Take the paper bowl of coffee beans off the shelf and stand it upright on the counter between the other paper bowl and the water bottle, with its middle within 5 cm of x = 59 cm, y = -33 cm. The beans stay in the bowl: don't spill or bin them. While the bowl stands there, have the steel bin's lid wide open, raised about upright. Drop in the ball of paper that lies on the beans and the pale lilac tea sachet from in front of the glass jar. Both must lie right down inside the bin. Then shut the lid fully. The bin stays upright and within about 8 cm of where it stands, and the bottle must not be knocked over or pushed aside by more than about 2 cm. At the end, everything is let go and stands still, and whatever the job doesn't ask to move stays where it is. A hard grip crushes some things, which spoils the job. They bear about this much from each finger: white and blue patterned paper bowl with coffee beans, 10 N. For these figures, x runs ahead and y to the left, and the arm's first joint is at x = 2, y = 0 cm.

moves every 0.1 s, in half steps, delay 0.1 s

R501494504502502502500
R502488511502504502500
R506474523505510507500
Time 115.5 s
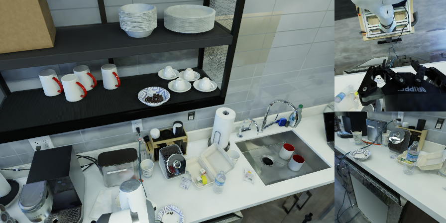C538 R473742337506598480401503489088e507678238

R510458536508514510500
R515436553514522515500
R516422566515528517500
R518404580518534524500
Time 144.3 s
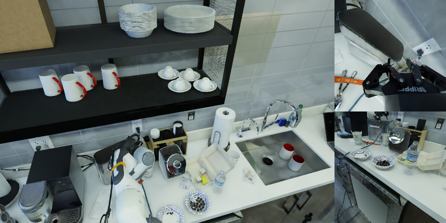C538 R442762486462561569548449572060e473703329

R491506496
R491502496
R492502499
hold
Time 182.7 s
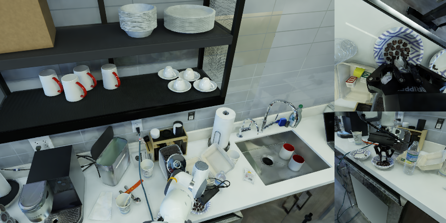C538 R541814429497600503423500436036e500696329

hold
hold
hold
R501500504
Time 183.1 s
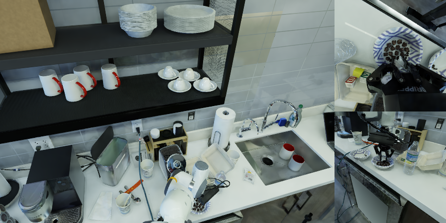C538 R540813429497600502423499436036e500696329

R502502502
R502502502
R502504500
R504504501
R504504501
R504502501
R504502503
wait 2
R502496500
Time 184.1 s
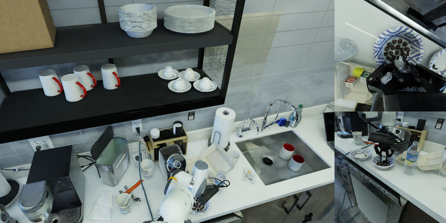C538 R541813430497600502424499436036e500696329

R502492498
R502478498
R503466496
R499438494
R496416491500500500490
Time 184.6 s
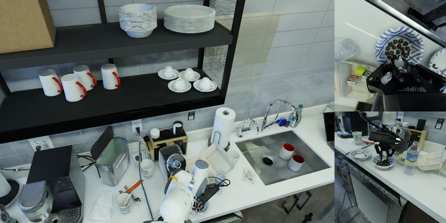C538 R541812430497600503424499436036e500696329

R488386488504498503490
R480366484505498505490
R460358485506496509490
R444360486508496512490
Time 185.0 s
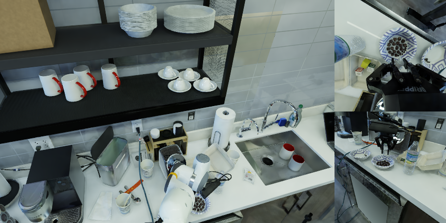C538 R540798432496600504424500435036e500692324

R415374497512494512490
R393390505512494512490
R365410516514492515490
R345424523515492519490
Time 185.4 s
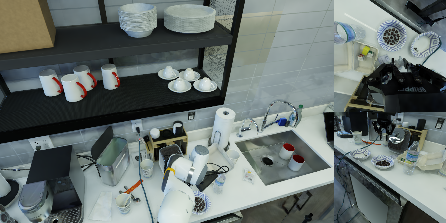C538 R529779434490599510426499432036e499686316

R334432529514492521490
R330434532516492523490
R331430536518492524490
R334428541520492524490
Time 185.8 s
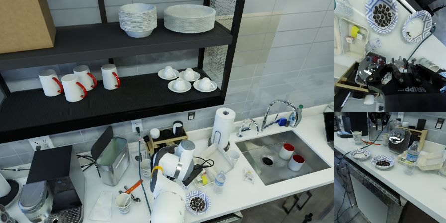C538 R505770439482597515430498428036e496683313

R335428545522494524490
R335432547522494524490
R335436549520494524490
R334440551520494524490
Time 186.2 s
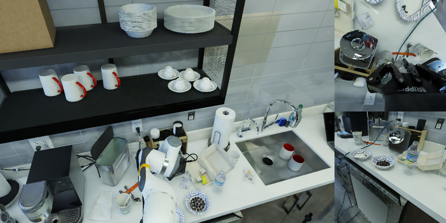C538 R480760445471593523435498424036e493683312

R335446557520494524490
R334452563520494524490
R335458568520494524490
R335458572518494524490
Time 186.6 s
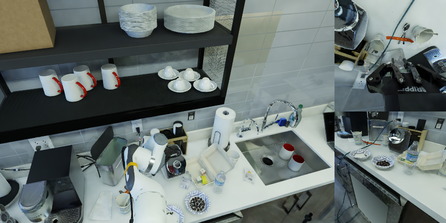C538 R452752452459586530439499420036e487686315

R342464573518496522490
R348466574516496521490e470554562
R364480575513498519490e472562566
R379490576511498516490
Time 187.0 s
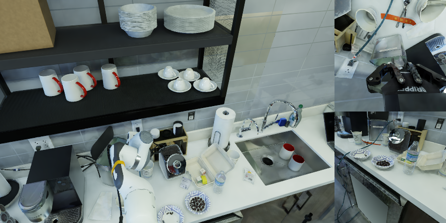C538 R431748459452581533443500418036e482691320

R404508578508500512490
R420518581506502509490
R435530576505504507490
R443536567503504507490
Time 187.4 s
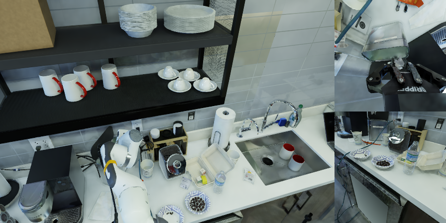C538 R415751468449579535444500417036e478701329

R456540553503504505490
R464540542
R476538530
R484534523
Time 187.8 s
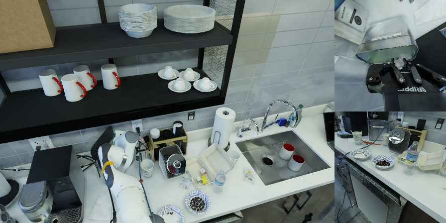C538 R409760474448578535444500417036e474711336

R491524517503502505490
R494516513503502505490
R496506511503502507490
R496498511505502507490
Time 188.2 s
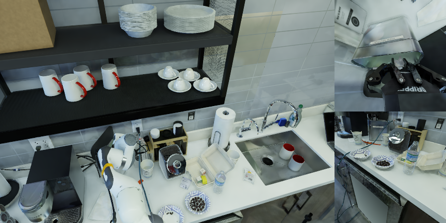C538 R408767475449579534443500418036e473715338

R496492509505502507490
R498490510505502507490
R499488508503502507490
R499488508503502507490
